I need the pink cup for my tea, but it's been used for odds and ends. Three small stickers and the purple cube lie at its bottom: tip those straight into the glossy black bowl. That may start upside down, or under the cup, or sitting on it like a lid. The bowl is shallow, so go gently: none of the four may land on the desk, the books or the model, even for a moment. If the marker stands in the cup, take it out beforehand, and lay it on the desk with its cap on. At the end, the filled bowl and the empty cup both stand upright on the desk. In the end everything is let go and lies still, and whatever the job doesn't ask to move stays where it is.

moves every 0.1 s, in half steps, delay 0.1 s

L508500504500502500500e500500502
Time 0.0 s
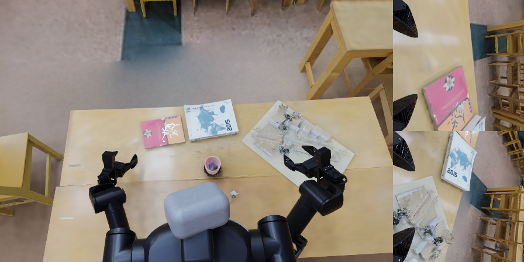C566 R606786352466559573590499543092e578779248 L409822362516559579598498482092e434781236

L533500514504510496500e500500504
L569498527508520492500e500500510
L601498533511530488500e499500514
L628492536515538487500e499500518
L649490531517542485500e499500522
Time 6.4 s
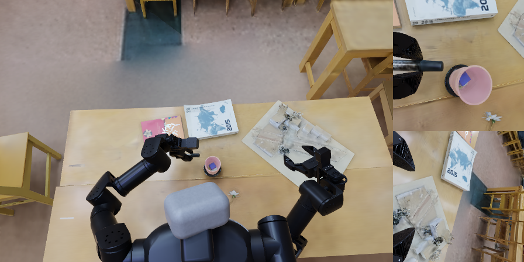C566 R606786352466559573590499543092e578779248 L492819354540591502493506400019e414758289

L473564515496502534490
L475560515497502532490
L486538507497502520490
L490532506497500514490
L488534509499500514490
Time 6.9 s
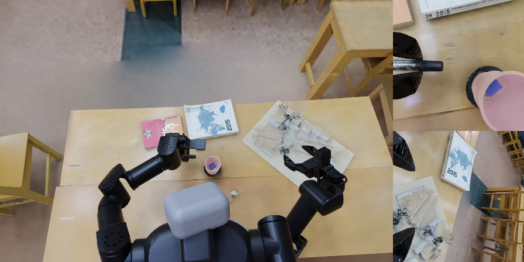C566 R606786352466559573590499543092e578779248 L486833357517598500491501400019e423755296

L490534506499500514490
L492524506500500510490
L498520504
L500518504
L502516500
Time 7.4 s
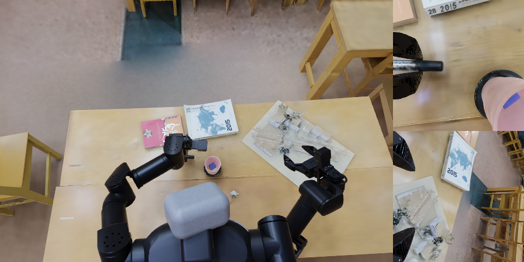C566 R606786352466559573590499543092e578779248 L484840359509600499491500400019e428756297

L500516498
L502516498
L502516498
L504512498
L502506498
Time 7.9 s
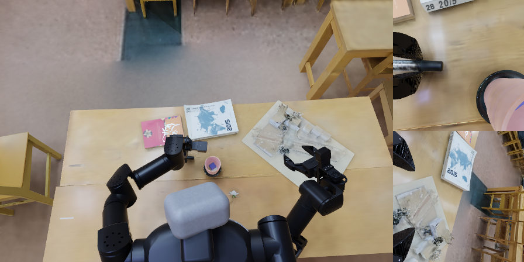C566 R606786352466559573590499543092e578779248 L484843359509600499491500400019e429757297

L502504498
hold
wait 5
L502500498500502502514
L500500500500502502509
L500498502500500500507
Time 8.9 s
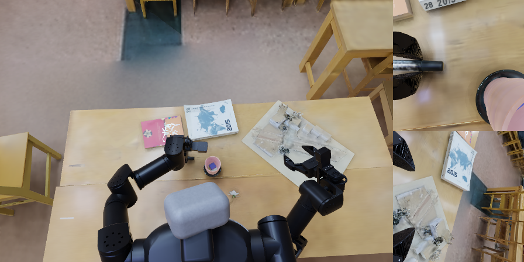C566 R606786352466559573590499543092e578779248 L484844358509600499491500400023e430757297

L498496504
L498498502
hold
hold
L498488502500500500512
L500478500500500500512
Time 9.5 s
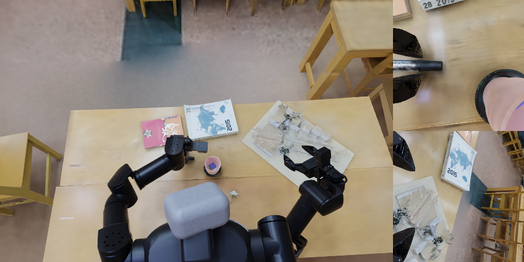C566 R606786352466559573590499543092e578779248 L484844358509600499491500400028e429756297

L502458502500500500510
L502446500
L502462504
L500488504
hold
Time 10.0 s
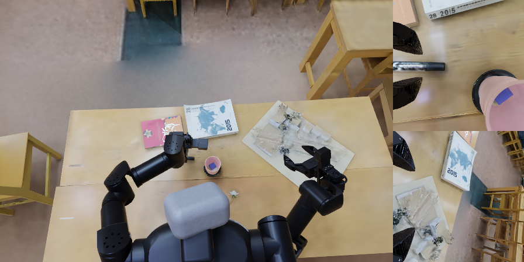C566 R606786352466559573590499543092e578779248 L485835359509600499491500400039e427754298

hold
L506494492501500486540
L513488485499498472540
L513484483500494464540
L517482483500494464526
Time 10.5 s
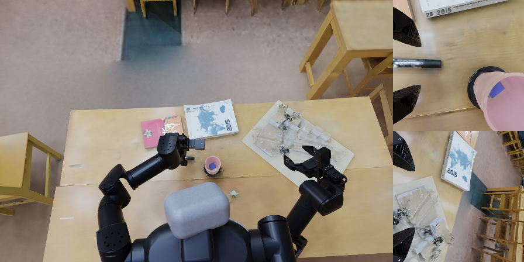C566 R606786352466559573590499543092e578779248 L486833357522598499492500400072e422756294

L517482483500496464514
L517482483502496464506
L513482485500494464500
L513484483500494464500
L513486485500494464500
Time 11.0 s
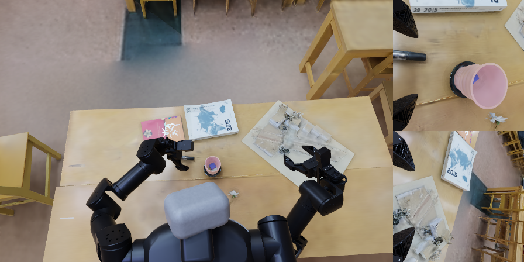C566 R606786352466559573590499543092e578779248 L491829352552585500495502400092e412762282

L513488483500494464500
L511490484500494464500
L509496484498494464500
L509498484498494466500
L509500484500494466500
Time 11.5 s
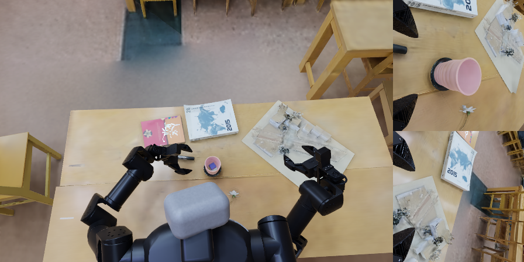C566 R606786352466559573590499543092e578779248 L496825348577564502500503400092e408766271

L511498484500494464500
L513502483498492464500
L508504490497494480500
L506504490497496484500
L510494494499498478500
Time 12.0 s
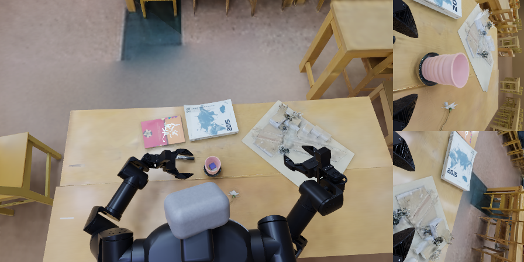C566 R606786352466559573590499543092e578779248 L499824344591541505504502400092e411771264

L509502488497496476500
L511502488499496478500
L511502488499496478500
L511500488499496476500
L506502492499498484500
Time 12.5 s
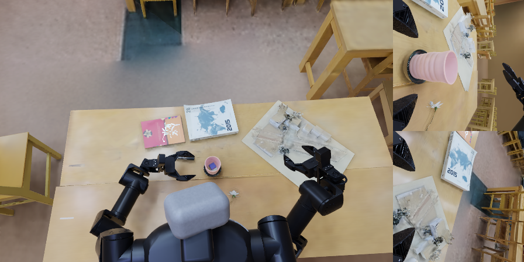C566 R606786352466559573590499543092e578779248 L501822342597522507507501400092e416774262

L504504498
hold
L502498502
hold
hold
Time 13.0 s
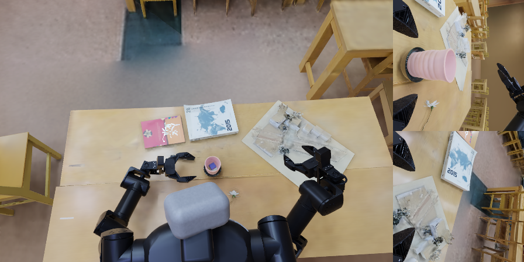C566 R606786352466559573590499543092e578779248 L502823341598518507507500400092e419775263

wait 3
L526504503
L554508504
L570510503
L570512503
L566512505
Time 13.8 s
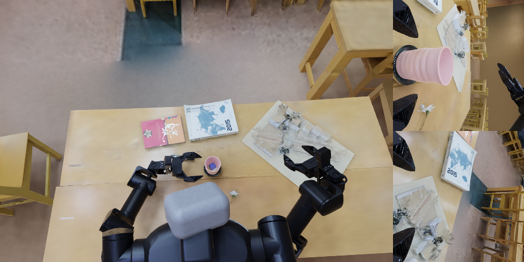C566 R606786352466559573590499543092e578779248 L512824342598517507507501400092e424776264

L566510505
L554510504498498500493
L542508502498498500493
L520506501500500502472e503496514
L508504500500500502475e493494512
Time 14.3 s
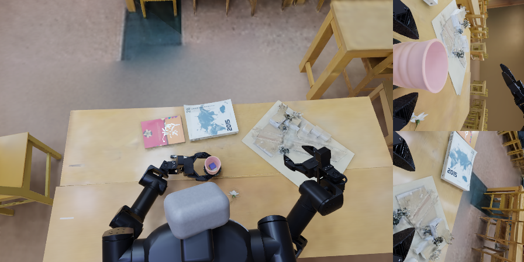C566 R606786352466559573590499543092e578779248 L525826343598517508508500400085e432777267

L498504500500502502481
L496504498500502502489
L496504500500500502488
L498504500500500502488
L498474498
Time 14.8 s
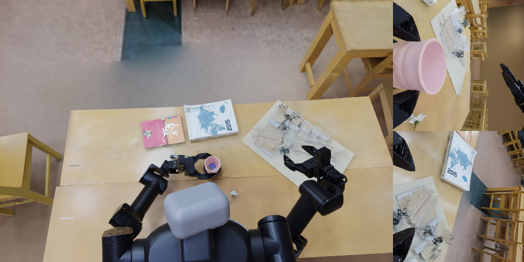C566 R606786352466559573590499543092e578779248 L525826343598517508508500400075e431776269

L500444498
L502420500
L502416502
L500448500
L500478500
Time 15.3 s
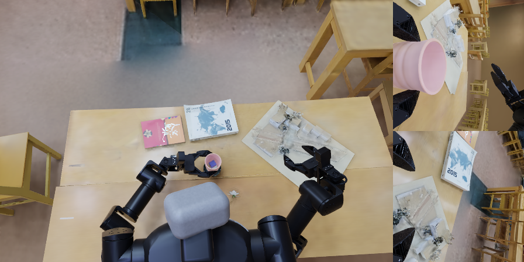C566 R606786352466559573590499543092e578779248 L525813343598518507508500400075e424776265

hold
hold
L500496502
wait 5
L498502508516502505490
L497506516532506509490
L497508520536508510490
L497508522534508510490
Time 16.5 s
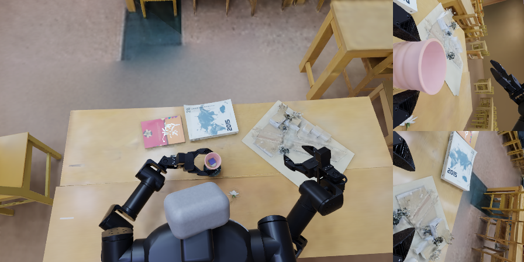C566 R606786352466559573590499543092e578779248 L525812345597521508505515401075e423775267

L501508520534508512490
L501508522536506512490
L501508520536508510490
L499510520536508512490
L499510522536508512490
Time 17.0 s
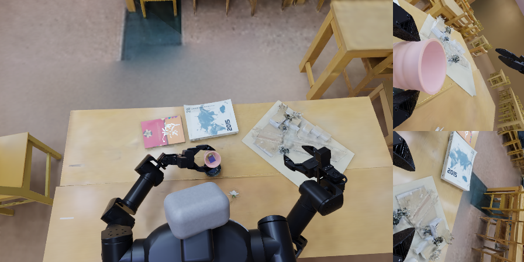C566 R606786352466559573590499543092e578779248 L524815351596528510496546411075e425772274

L499510520536508510490
L499514520536508512490
L499514520534508512490
L501512520534508510490
L501516520536508512490
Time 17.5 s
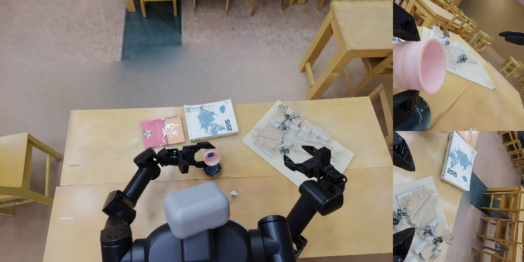C566 R606786352466559573590499543092e578779248 L523818356593534514484571431075e426769281

L499518520536508512490
L499516520536508512490
L499516518532508511490
L501514512526506509490
L500512510522506507490
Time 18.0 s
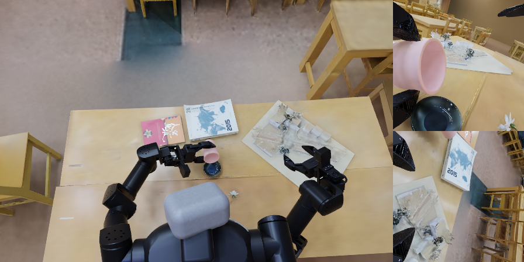C566 R606786352466559573590499543092e578779248 L522822361591538519473586457075e426765286

L502508504512504503490e493488512
L498506506510502504490
L496516508516504509490
L498512508520506507490
L500510510518504505490
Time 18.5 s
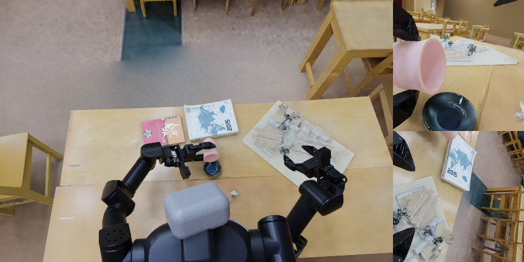C566 R606786352466559573590499543092e578779248 L522824364590539522468590472075e425763289

L500506506508502504490
hold
hold
hold
hold
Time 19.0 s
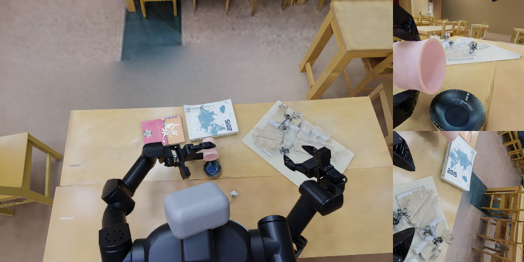C566 R606786352466559573590499543092e578779248 L522825365589539523466591477075e425762289

L506508494510504502490
L510514490520508505490
L515514485522510505490
L511514486522510505490
L509510488520510505490
L504506490516508505490
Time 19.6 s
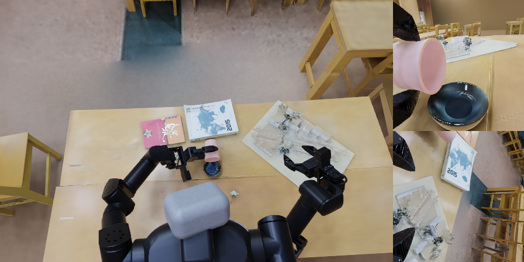C566 R606786352466559573590499543092e578779248 L524827363589539523461592496075e425763289

L504500492514506505490
L502498494514506503490
L502500492510504502490
L500504494506502502490
L500502496504502502490
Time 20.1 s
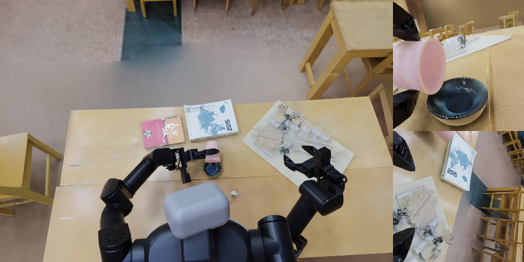C566 R606786352466559573590499543092e578779248 L526827361589539523458591508075e424763288

L500502496504502502490
L500502496506502500490
L500502496506502500490
L498504496504502502490
L500502496506502502490
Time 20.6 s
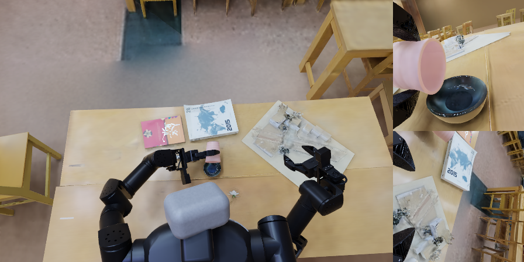C566 R606786352466559573590499543092e578779248 L526827361589539523458590513075e423763288

L500500498506502502490
L500500496506504500490
L500502496506504500490
L498502498506502502490
hold
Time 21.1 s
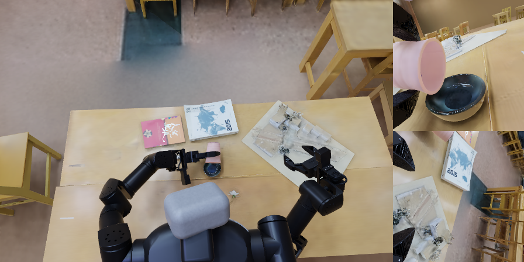C566 R606786352466559573590499543092e578779248 L526827360589539523457588519075e422763288

L500500498504502502490
L500504496506502502490
L500502498506502502490
L500500496506502502490
L500502496506504502490
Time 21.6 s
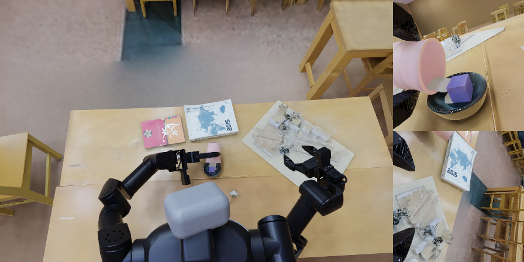C566 R606786352466559573590499543092e578779248 L527827360589539523456587524075e422763287

L500502496506504502490
L500502496508502502490
L500500498508502500490
L500502494506502500490
L498504494506502502490
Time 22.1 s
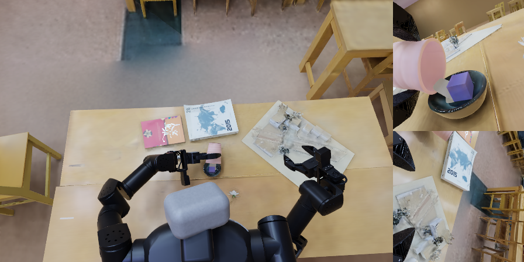C566 R606786352466559573590499543092e578779248 L527827359589539523455584530075e421763287

L498502494506504502490
L500502494506504502490
L500500498506502502490
L500498498508504502490
L500500494510504502490
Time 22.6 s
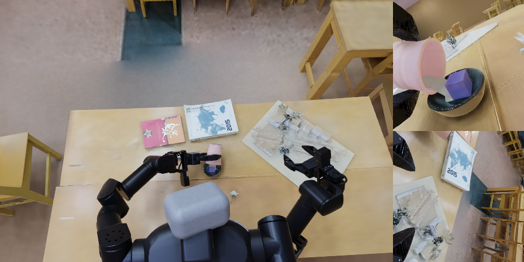C566 R606786352466559573590499543092e578779248 L527827358589539523455582536075e420763286

L500500494512504503490
L502500492512504503490
L500502492510504502490
L500502492510506502490
L500502492510506502490
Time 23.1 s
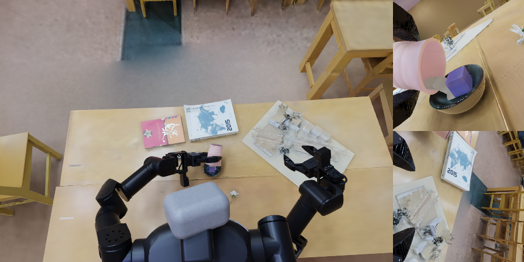C566 R606786352466559573590499543092e578779248 L528826357589539523455576546075e419763286

L502500494510504502490
L500494496508502502490
L500492496504502502490
L498492498
L498492498502502502490
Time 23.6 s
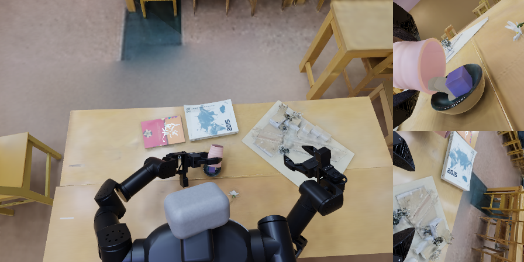C566 R606786352466559573590499543092e578779248 L528825356589539523455572552075e417762285

L498490500
L498488500
L498488500
L498486502502500500490
L498486502
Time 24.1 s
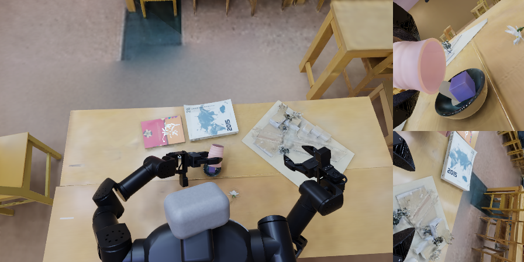C566 R606786352466559573590499543092e578779248 L528822355589539523455572553075e416761285

L498488502502500502490
L498492502
L498496502
hold
hold
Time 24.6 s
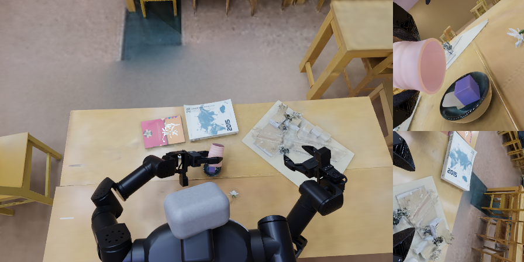C566 R606786352466559573590499543092e578779248 L528820355589540523455571554075e415761286

hold
L496500508486494495490
L493500514472488493490
L491504520468484493490
L493502520468484491490
L491502518466484490490
L491504516466484492490
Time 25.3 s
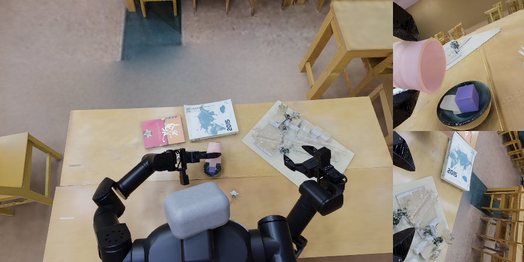C566 R606786352466559573590499543092e578779248 L526820358589539523455584529075e417761286

L491502514466486490490
L490502508466486490490
L480504493464488492490
L477502477464492492490
L469506471464494492490
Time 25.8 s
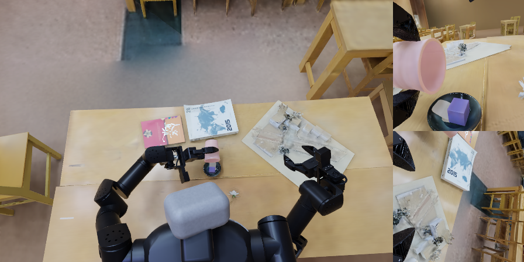C566 R606786352466559573590499543092e578779248 L524819359590539521461592496075e418762286

L463506468464492492490
L464508466464492492490
L466506462464494492490
L468506464462494492490
L466508464462492492490
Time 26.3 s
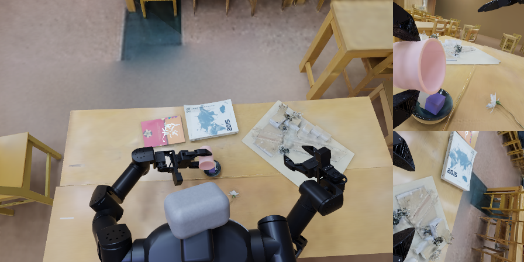C566 R606786352466559573590499543092e578779248 L516819350592537513469588464075e414763282

L466510462464492492490
L466510460464494492490
L468508460464496492490
L468512460462494492490
L468516458462494494490
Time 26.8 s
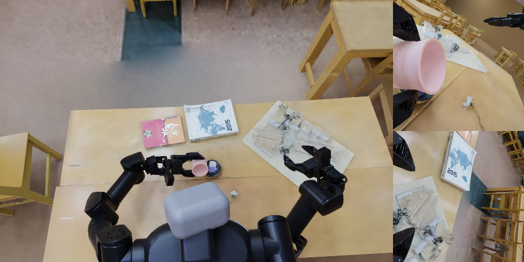C566 R606786352466559573590499543092e578779248 L508818341594533507479574436075e410764276

L468518458462494494490
L470512459464494492490
L470516459464494492490
L470518457462496492490
L470518457462496492490
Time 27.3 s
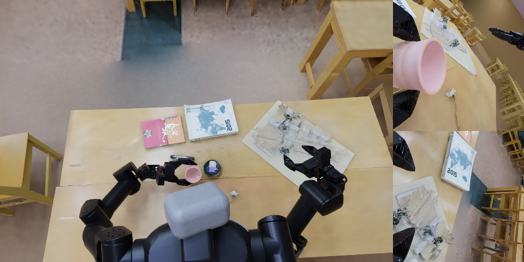C566 R606786352466559573590499543092e578779248 L500820332596526502488550414075e405765269

L468520458462494494490
L468520458462494494490
L470518457462494492490
L472518457462494492490
L474518459466496494490
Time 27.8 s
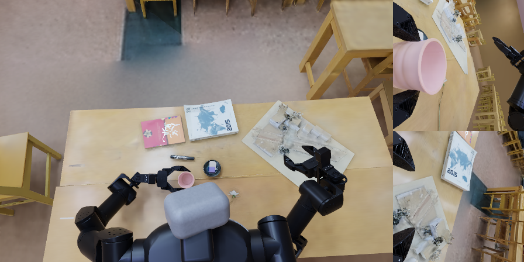C566 R606786352466559573590499543092e578779248 L492823323598519500496520402075e401765263

L478516465472498495490
L481512471476498495490e495504476
L489512481486498499490
L496512494
L500514500
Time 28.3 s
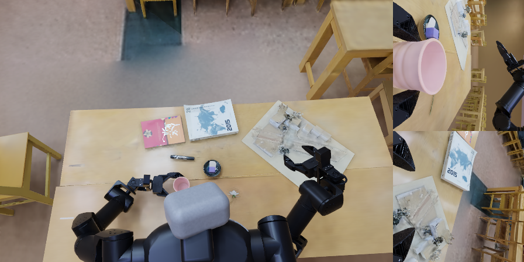C566 R606786352466559573590499543092e578779248 L488826317599515499499500400075e399765258

L500518498498500500490
L500518496
L500518498498498498490
L500518500
L502514498
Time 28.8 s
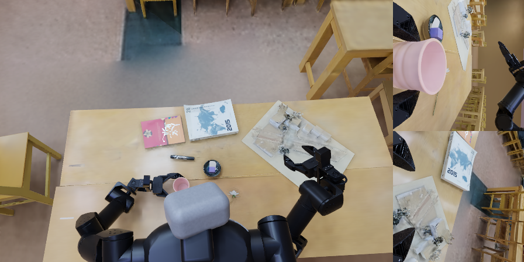C566 R606786352466559573590499543092e578779248 L487829317599515499499500400075e402767259

L502506498
hold
hold
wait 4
L500502498498500500518
L500502500498500500518
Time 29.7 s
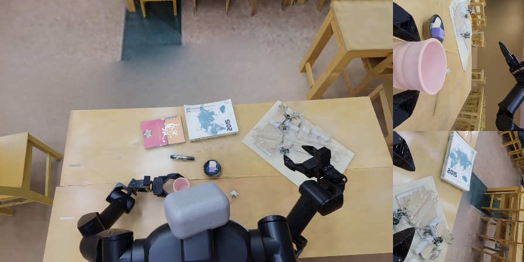C566 R606786352466559573590499543092e578779248 L488830317599515499499499400075e403768259

L500502500500500502515
L500500500500500500507
hold
hold
hold
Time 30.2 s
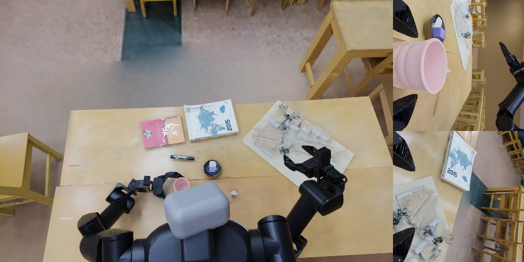C566 R606786352466559573590499543092e578779248 L487831317599515499500499400092e402767258

hold
L480484501501500512500
L458470500501502526500
L444458499503502532500
L450454500505502532500
L462454496503502532500
